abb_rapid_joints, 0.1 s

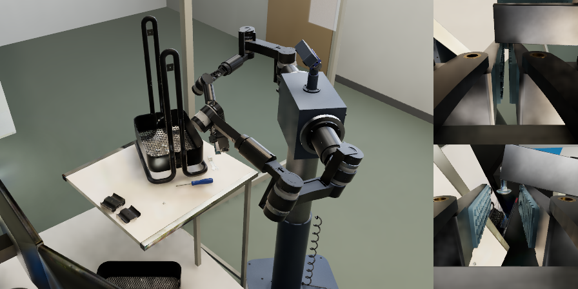R joints -3 40 -98 140 51 -156, 371 17 167, -5 87 -50, -4 50 87, 25. L joints -18 61 -81 50 -82 125, 344 28 174, -16 -50 -85, 7 -86 50, 4. Camera 539 1559 1251, -9 -82 -56, -99 10 0
T_ROB_R: MoveAbsJ [-2.6,40.4,-98.4,139.8,51.0,-155.8], vmax, fine, tool0;
T_ROB_R: g_MoveTo 25.1;
T_ROB_L: MoveAbsJ [-18.5,60.8,-81.1,49.8,-82.4,124.6], vmax, fine, tool0;
T_ROB_L: g_MoveTo 3.5;

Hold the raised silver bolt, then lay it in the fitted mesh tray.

T_ROB_R: MoveAbsJ [-2.6,40.6,-98.5,139.4,50.8,-155.4], vmax, fine, tool0;
T_ROB_R: g_MoveTo 24.3;
T_ROB_L: g_MoveTo 0.0;
